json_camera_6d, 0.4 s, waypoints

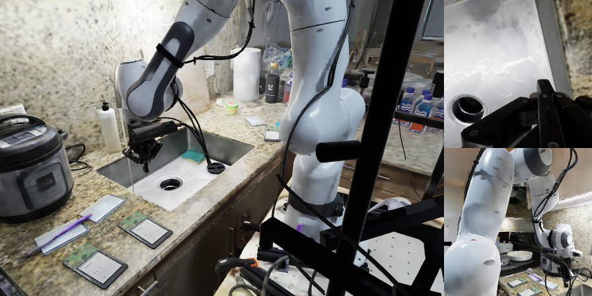R -249 66 955, -1 89 46, -79 27 -55, 0. Camera 577, 0 -88 -47
{"arm": {"position": [-0.249, 0.066, 0.955], "rotation": [0.616, 0.371, -0.695, -0.788, 0.274, -0.551], "gripper": 0.000}}

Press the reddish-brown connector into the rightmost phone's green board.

{"arm": {"position": [-0.164, -0.031, 1.148], "rotation": [0.348, 0.421, -0.838, -0.937, 0.135, -0.321], "gripper": 0.000}}
